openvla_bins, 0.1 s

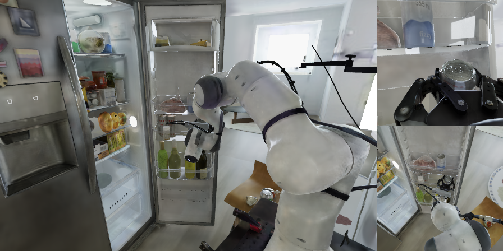R 86 -30 1213, 21 -60 77, 98 13 -17, 67. Camera 1384, 0 -95 -32

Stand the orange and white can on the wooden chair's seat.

128 126 118 138 128 128 79
